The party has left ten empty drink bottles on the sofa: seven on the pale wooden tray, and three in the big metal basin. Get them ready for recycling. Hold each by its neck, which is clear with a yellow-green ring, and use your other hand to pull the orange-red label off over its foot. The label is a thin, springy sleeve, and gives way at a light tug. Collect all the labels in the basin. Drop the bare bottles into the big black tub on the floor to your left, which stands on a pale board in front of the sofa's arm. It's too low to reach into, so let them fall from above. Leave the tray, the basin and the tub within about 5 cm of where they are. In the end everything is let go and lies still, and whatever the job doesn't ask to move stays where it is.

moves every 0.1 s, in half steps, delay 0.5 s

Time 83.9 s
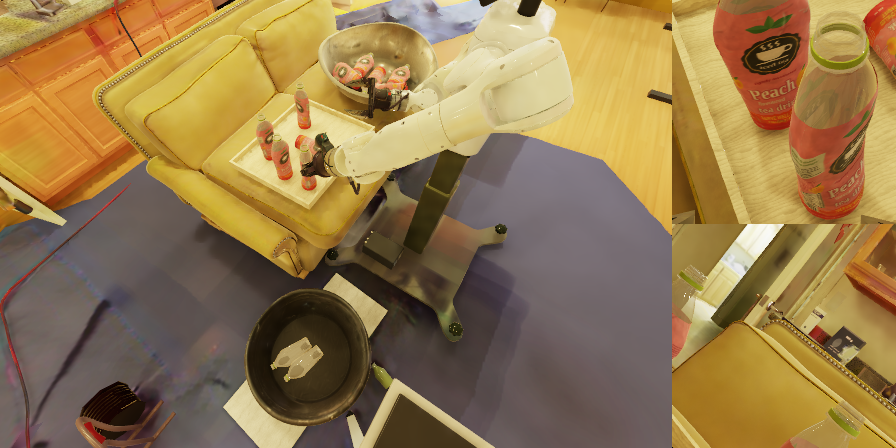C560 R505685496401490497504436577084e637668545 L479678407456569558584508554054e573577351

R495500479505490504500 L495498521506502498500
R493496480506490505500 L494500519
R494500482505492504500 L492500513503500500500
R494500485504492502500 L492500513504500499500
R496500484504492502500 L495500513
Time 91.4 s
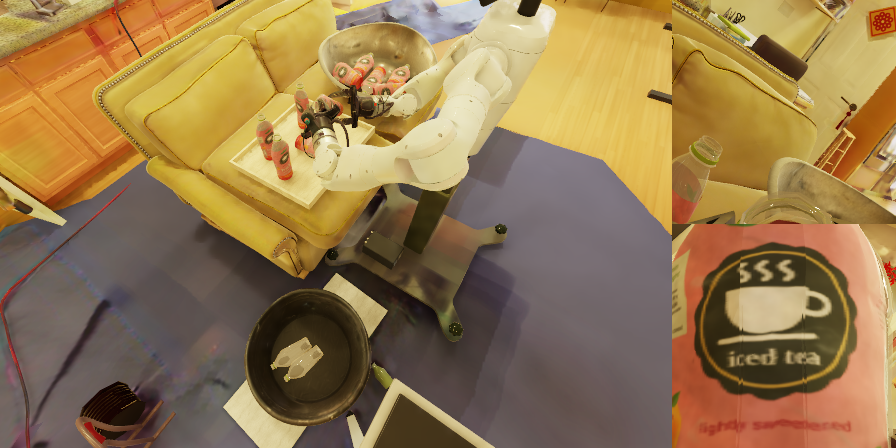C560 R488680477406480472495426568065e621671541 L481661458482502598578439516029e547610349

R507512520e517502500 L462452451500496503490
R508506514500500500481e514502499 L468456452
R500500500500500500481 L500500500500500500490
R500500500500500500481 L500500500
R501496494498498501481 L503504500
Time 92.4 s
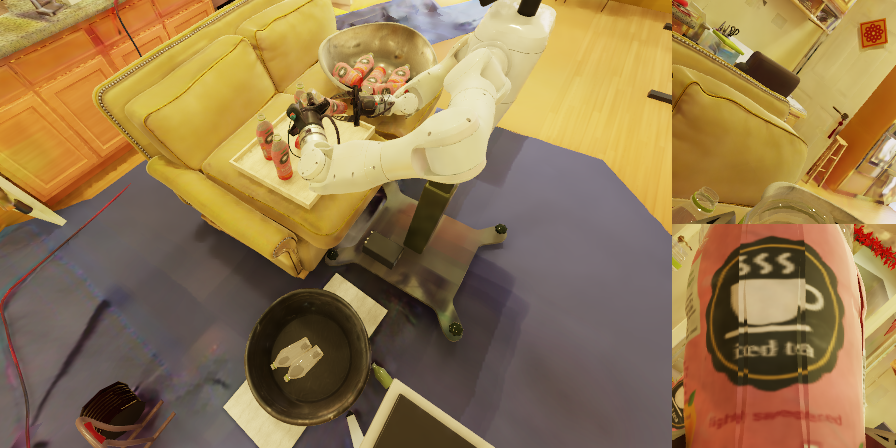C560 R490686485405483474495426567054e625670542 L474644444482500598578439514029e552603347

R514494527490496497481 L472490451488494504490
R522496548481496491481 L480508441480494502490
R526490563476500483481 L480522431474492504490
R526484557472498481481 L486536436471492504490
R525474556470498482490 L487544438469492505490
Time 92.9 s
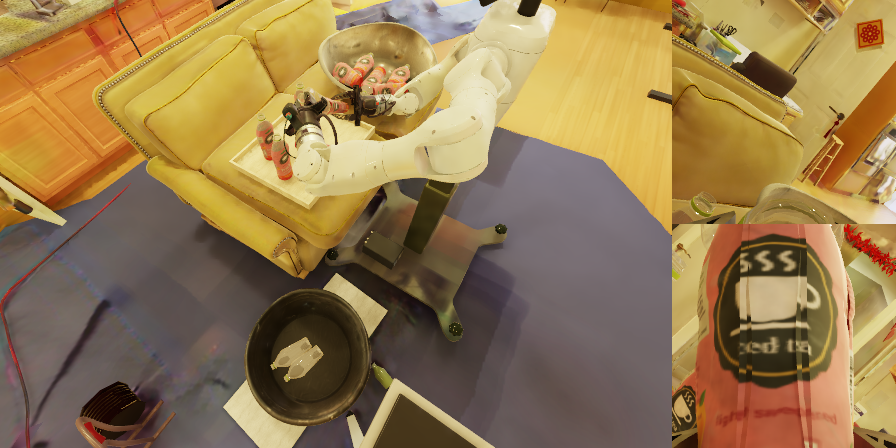C560 R491686486405482473495426567045e627669544 L471640438481501598578439515028e553601347

R522478558470502482490e548468522 L487544438469490505490
R521474556470502482490e546468519 L488546439469490505490
R520476559470502482490 L491546440467492506490
R518474563473506483490 L494548443469492505490
R516476560474506481490 L491546443470492507490
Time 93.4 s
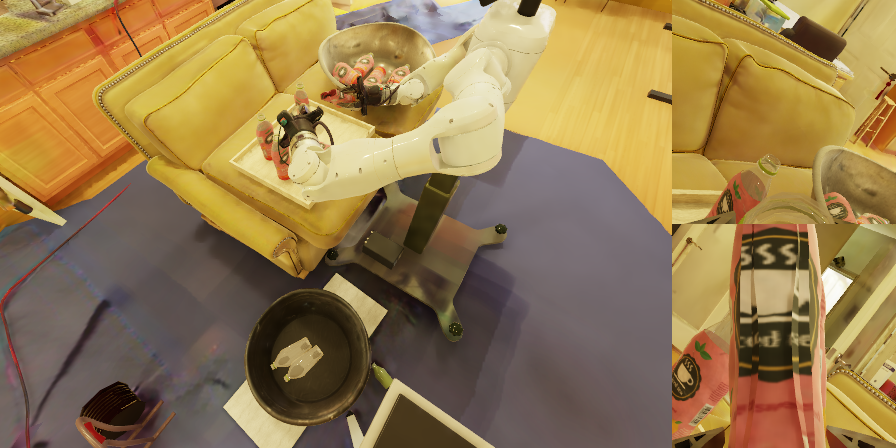C560 R497686501403492475484444581033e636662551 L469645424478521595579447530028e557596347

R514476557474506481490 L494548443470492507490
R513476562474508481490 L495548442470492507490
R512476561476510480490 L497548441470492507490
R510476562477510482490 L497550441471492508490
R507476561477510482490 L497548441471492508490
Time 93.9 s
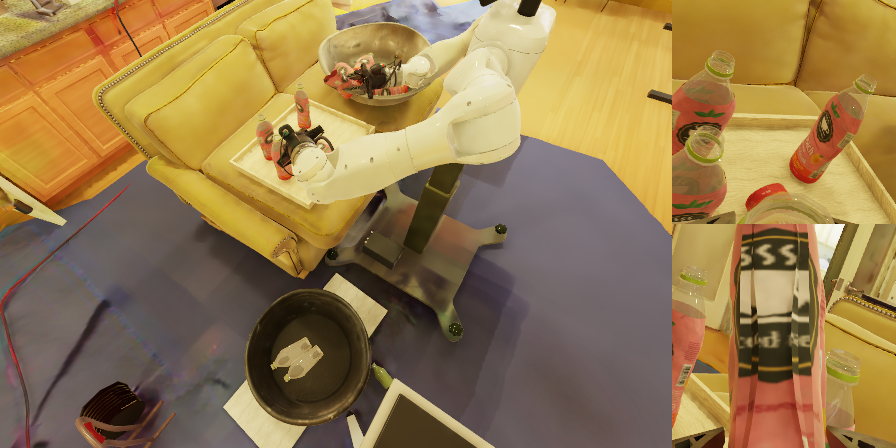C560 R502683515402503480480469593033e645653556 L467655411471542586579460546028e561590348

R507480564479512481490 L498548442471492508490e507472513
R504478564482514481490e512478503 L498548442471492508490e504474512
R503482562480514480490e510484503 L500550441471492508490
R502484565480516480490 L500548441473494510490
R501486570483518480490 L500546441473494510490
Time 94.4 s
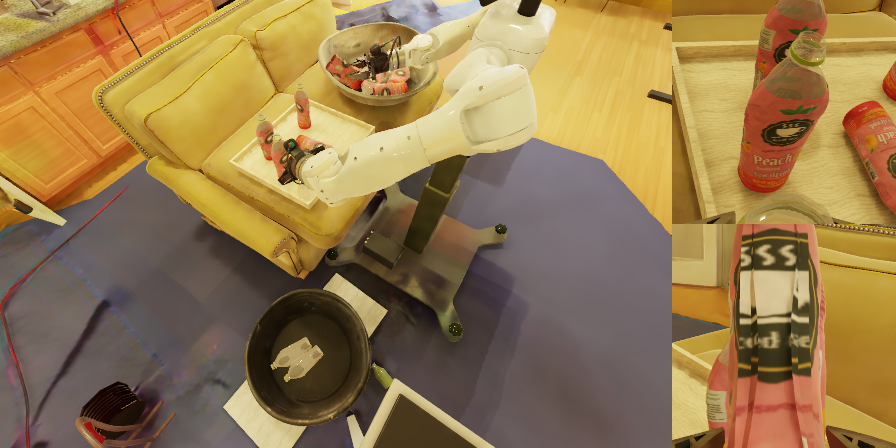C560 R506681533403521486486498599033e652641560 L467668396462561570578480559028e565584349

R497486571485518479490 L500546441474492509490
R497490571484520477490 L500546441474492509490
R494490571484520477490 L501546440474494511490
R492494567485520479490 L501544440474494511490
R489496570485522479490 L501544440475492510490
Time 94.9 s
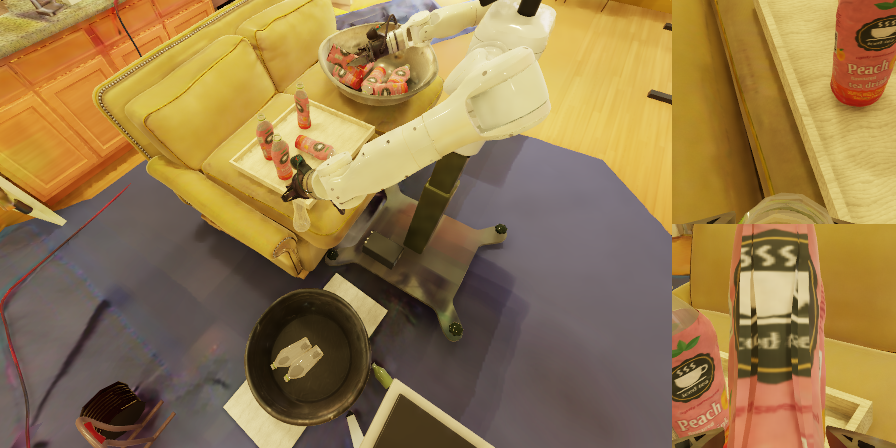C560 R508681548408538493499516599033e653637561 L466678384454571553576500565028e566580351

R489500567485522476490 L501544440474492511490
R486504567488522477490 L502546442474494511490
R485506565488524477490 L505546445477496512490
R486516559487524475490 L504544443477494512490
R485522555487522475490 L504544440477494512490
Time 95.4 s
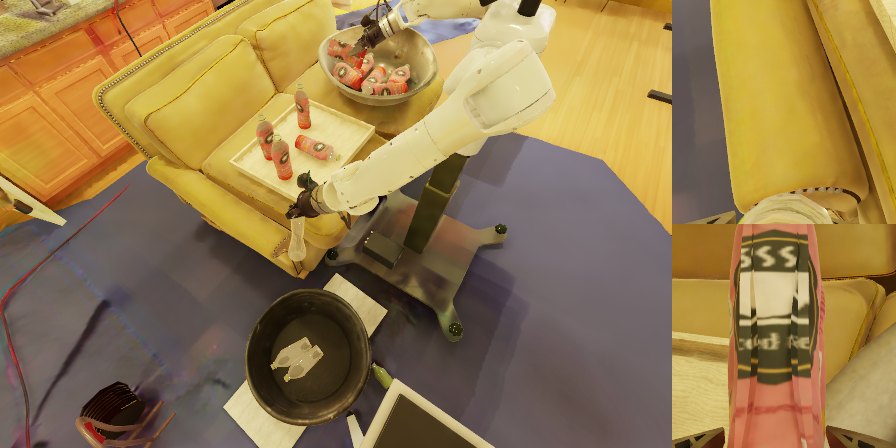C560 R508683567420560502524530592033e645638563 L466690368444576532571525566028e566578352

R487528544489520478490 L503540446478494511490
R489528533492518481490 L504534450483496510490
R492524523493514483490e451478501 L502526459484496509490
R492512513497508490490e475472506 L502516472489496505490
R497510512500508493490 L501510477492498503490
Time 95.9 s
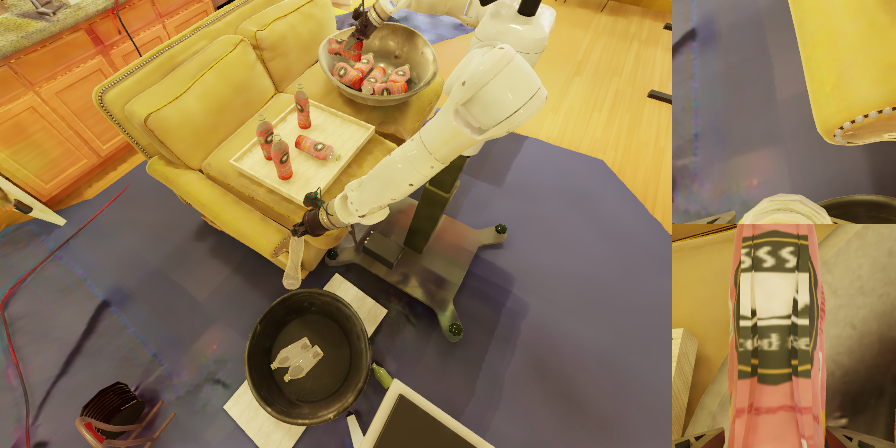C560 R507688582438578508549531581033e629641563 L466701355434574512564546561028e562580352

R498514504499508491490 L500510476491498504490
R497514502497508492490 L500512473492498506490
R494508502498506494490 L501510477494498505490
R496510505498506494490e484482502 L501508477494498505490
R494508502498504494490e485478503 L498506480492498503490
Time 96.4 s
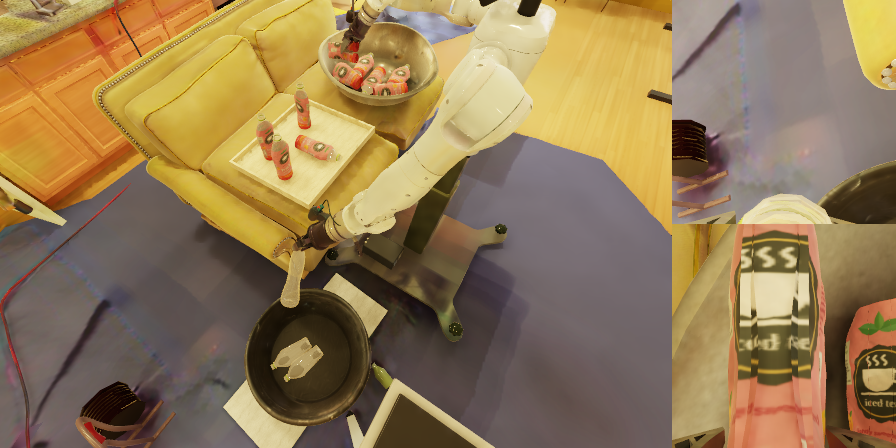C560 R505694588450586509562528573033e618638563 L466707347430571503559556557028e559584351

R498508504499504496490 L499508478492498503490
R497508502499504496490 L498504480494498505490
R497504500 L499502486
R496498498 L499500491
R497496500 L497498492
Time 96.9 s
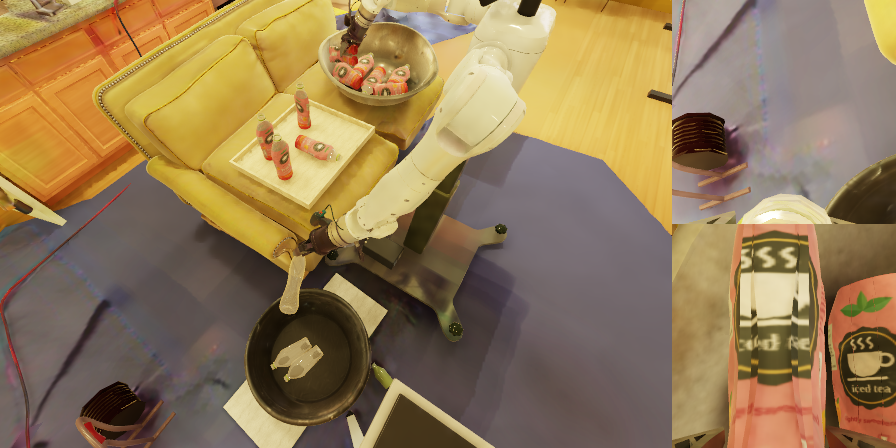C560 R505697588455589510567526569033e613637562 L467709344428569499557561555028e558586350

R497496500 L497498492
R497496500 L499498491
R497496500 L497498492
L499498496
hold
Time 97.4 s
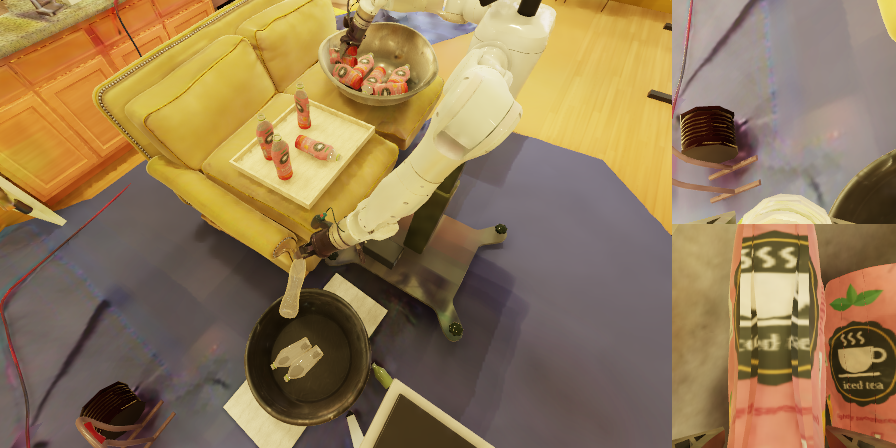C560 R505699589458590510569525568033e611635562 L467710342427568497556563554028e557588350

hold
hold
hold
R500502500500500500540 L500500500500500500528
R500506500500500500540 L500500500500500500528
R500506500500500500540 L495496513502500499519
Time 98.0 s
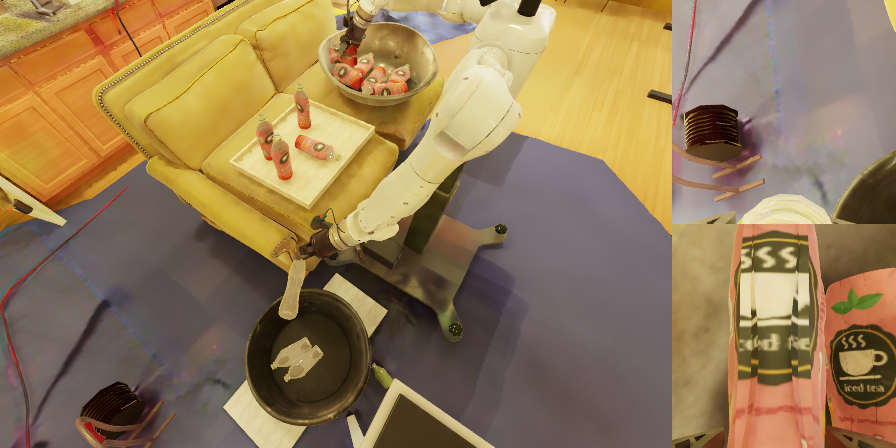C560 R505698589458590510569525568033e611635562 L467710341426567496555564554028e557588350

R502504499500500500521 L493490527
R505482496502494506509e527484513 L485484548506500498500
R507460493503488515500e548478519 L483480559509498499500
R506446478506480523500 L481476563510500500500
R504446458507474527500 L485476565512500499500
R503470466504484516500 L489484540506500498500
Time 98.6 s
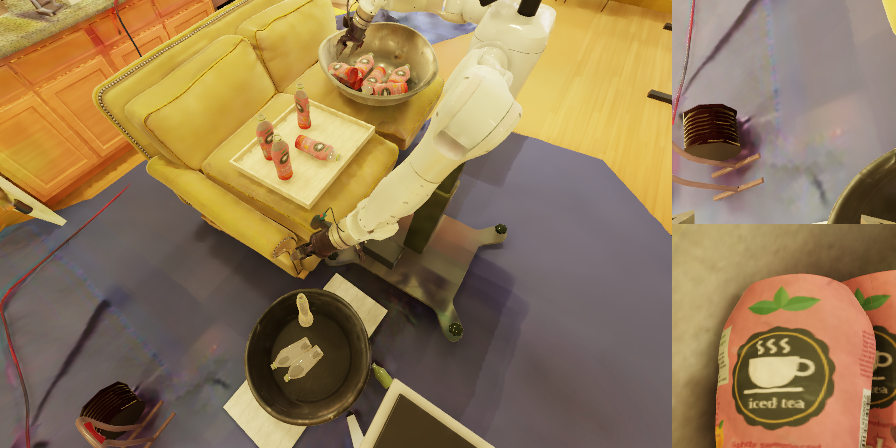C560 R505699589458590510569525568083e613635563 L466710343427568496556563554055e557587350

R500478463503484515500 L490484541506500498500
R496476444505478521500 L489480550508500497500
R497478434506474525500 L485474565510502497500
R494484426504472526500 L487472564512500499500
R495490427506472525500 L488474563513500498500
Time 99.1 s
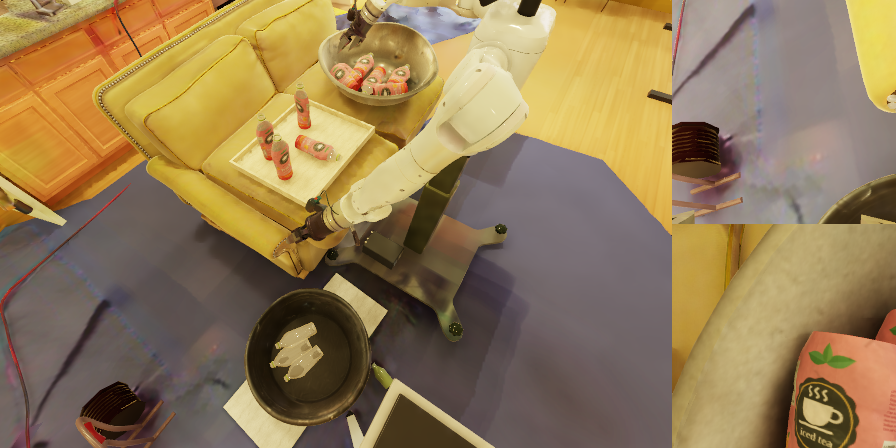C560 R506688583442581506554532578084e625632566 L463705356428569501556558558055e559585351

R495492427506472525500 L489474564512502496500
R495496425505472524500 L488472563510502497500
R496502426504472522500 L489470564510502497500
R495502427505472524500 L491472563512502496500
R493502429505472524500 L489470564514502495500
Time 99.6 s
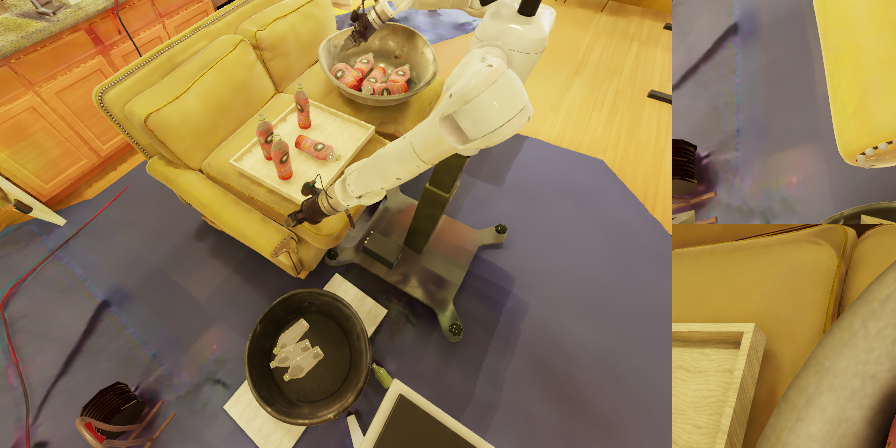C560 R503683567425566495527537589084e636633566 L461700369430571506558551563055e561584351

R494504426505470521500 L491470563514502495500
R494504426505470521500 L489470564513502498500
R493504429504470522500 L492474565515502497500
R493506431504470522500 L495474565514504495500e494500502
R491506433505470521500 L494472563514504495500e492500503
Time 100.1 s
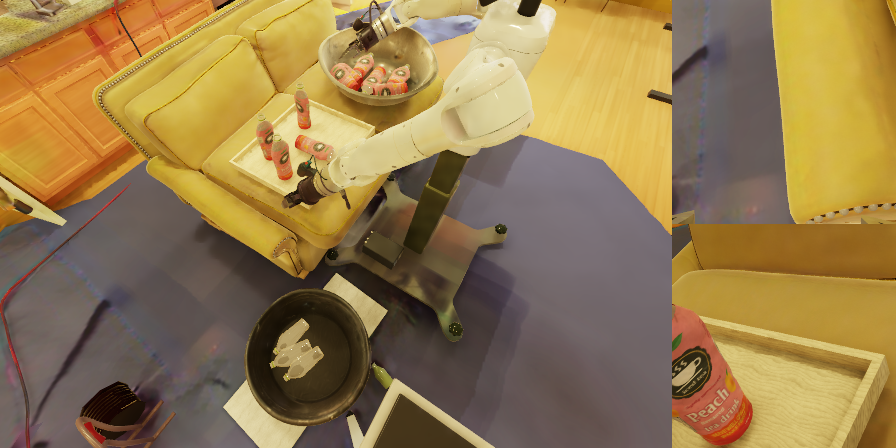C560 R500681549415548477495535593084e641635565 L459694383433573513560543568055e562584350

R491506430505470521500 L495472565514504495500
R491504430505470521500 L497474564515502494500
R490506431505470521500e462540485 L494472563516502496500
R488504432505468521500e456542483 L494472563516504496500
R489500434504468522500 L493472562516504496500
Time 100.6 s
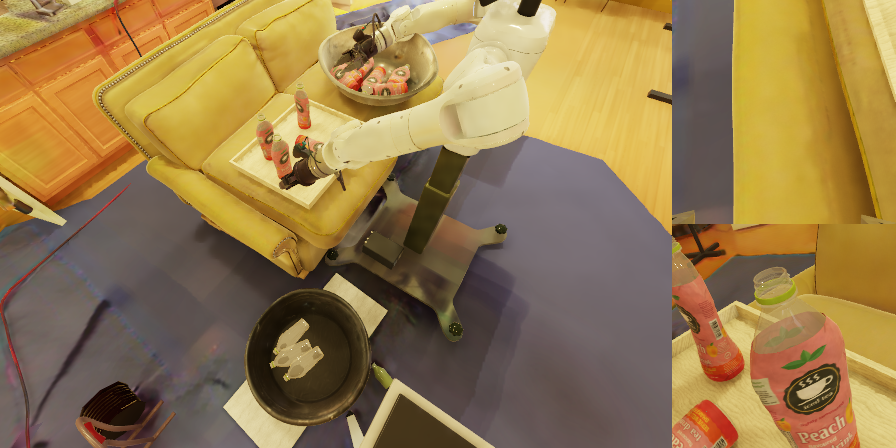C560 R498680530416532455463526589084e637639564 L458688398436573523563532571055e561585350

R487500438505470521500 L493470562516504496500
R488502435507470520500 L493472562515504494500
R492502461504482512500 L492482537510502497500
R492502469503484510500 L492484533510502497500
R493502466504480512500 L494486536512502496500
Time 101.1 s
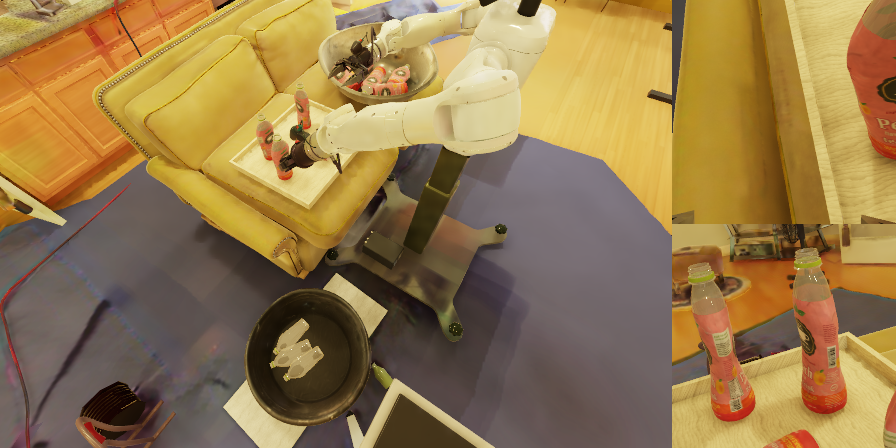C560 R496680511428518433434512575084e627647561 L457682414441573534566519573055e559588349

R491498457504480512500 L495482541510504497500
R492502481502490506500 L496488522506502498500
R494502485502492506500 L495492521506500498500
R496502484503490508500 L492496520506500498500
R495502479504490505500 L492496520506502498500
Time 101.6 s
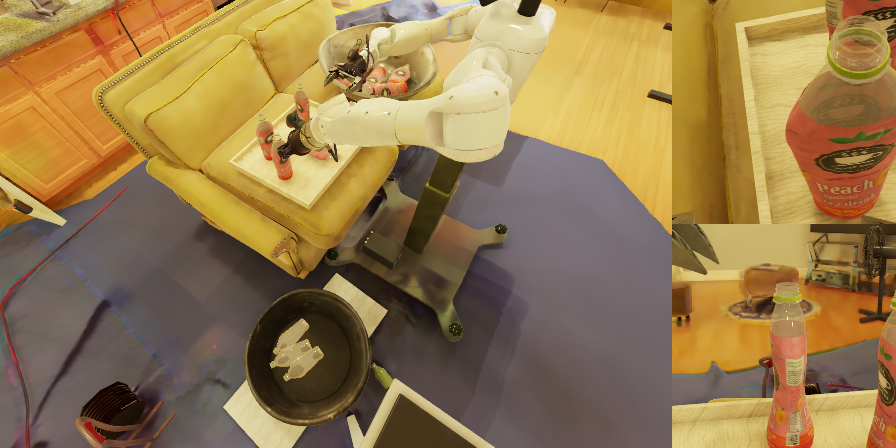C560 R494680499439512421421501561084e617650557 L456679423444572542568510573055e557591349

R494502485502492503500 L493498515
R495502486501492504500e479510485 L496498515504502499500
R496502488502492506500e481510484 L496500515506502498500
R495500489501494504500 L495500513
R496500491502494503500 L497498512503500498500
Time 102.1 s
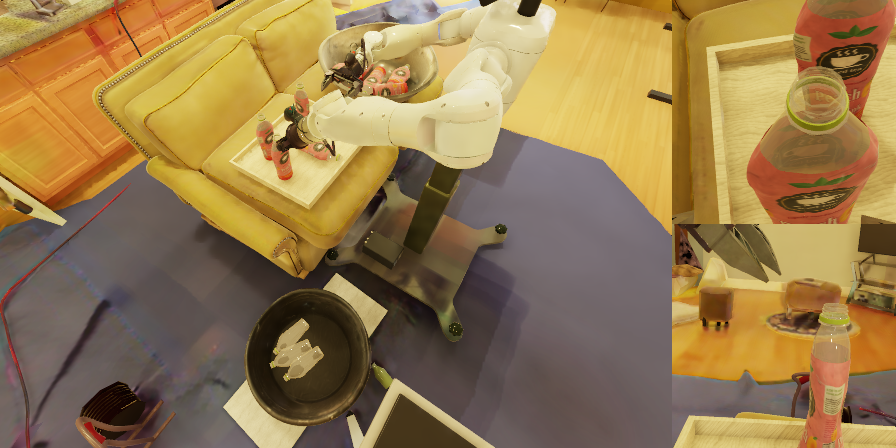C560 R492680492448510415415493551084e608652553 L455677430447570547569504572055e554595349

R496500495 L497498507
L497498502
hold
hold
hold
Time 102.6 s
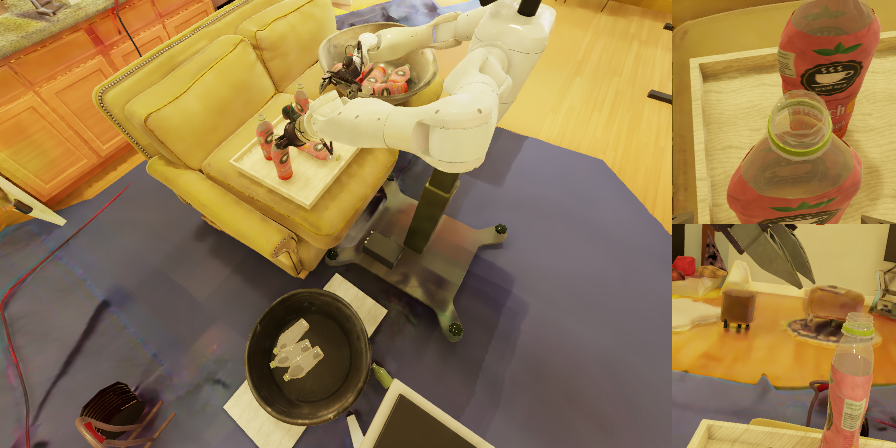C560 R491680488454509412412489545084e603653551 L455677433448569550570501571055e552598349

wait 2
L487512517
L474526529
L467532533
L464530528
L462530530
L462532530
L470524524
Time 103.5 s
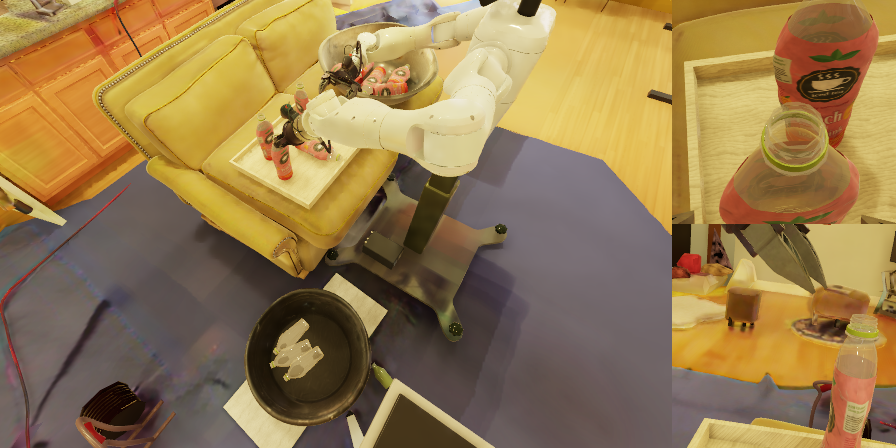C560 R491680488454509412411489545084e602653550 L453679436449569551570500571055e550602349

L476514518
L483502507501498502490
L491498501501500502490
L495496496500500503481
L496496498500500503481
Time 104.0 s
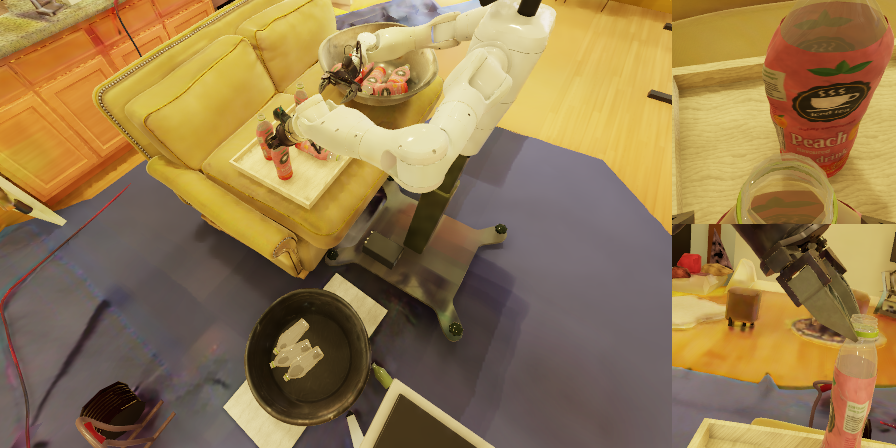C560 R491680488454509412411489545084e602653550 L445688444449570551570500571055e541618353

L499498498500500500481
L500498500500500500481
L499498498500500500481
L499498498500500500481
L500500500500500500490
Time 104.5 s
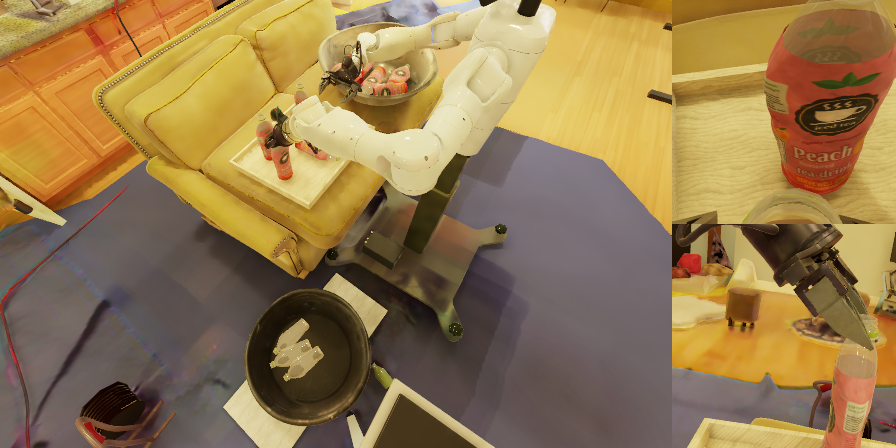C560 R491680488454509412411489545084e602653550 L442689445448569551570500571031e539622354

L500500500500500500490
L503480500502500499490
L508460501504500499490
L526438509516500496490
L543432516527500490490
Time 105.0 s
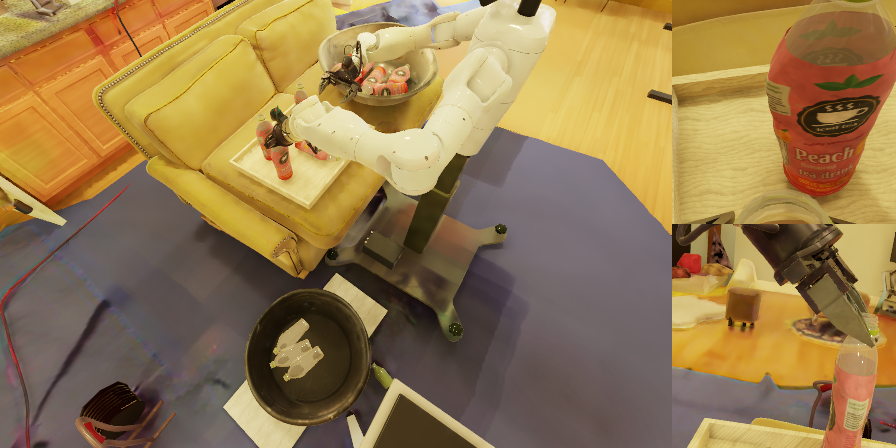C560 R491680488454509412411489545084e602653550 L442689445448569551570500571029e539621354

L550446515530500491490
L554466518529502489490
L562484517529502486490
L560484518531502488490
L561490520529504489490
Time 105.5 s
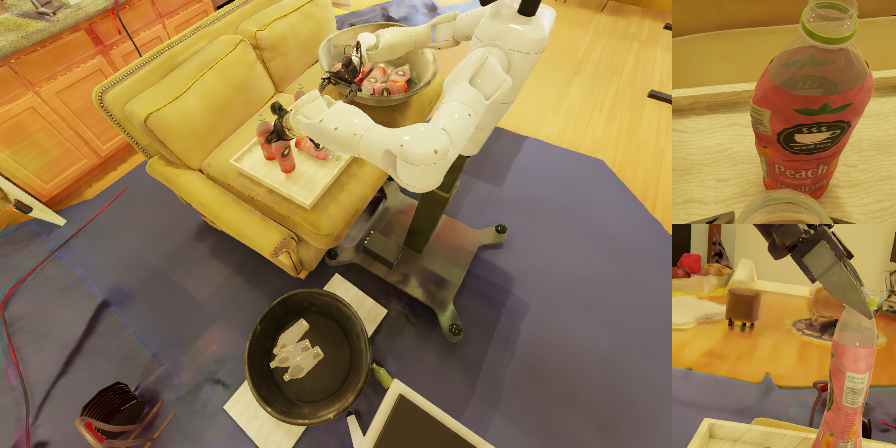C560 R491680488454509412411489545084e602653550 L446680446450566556569491572029e542615352

L562494524529504489490
L560494526531504488490
L555496525529504489490
L534498517518502494490
L533486518520502493490
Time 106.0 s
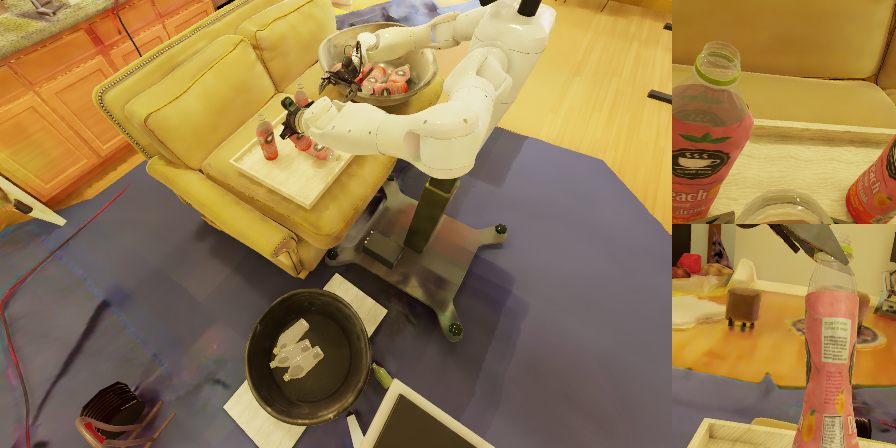C560 R491680488454509412411489545084e602653550 L461669451457550575568463563029e550601349

L539470526529504492490
L528470519527504493490
L513472508520504493490
L501482502510502497490
L497494500
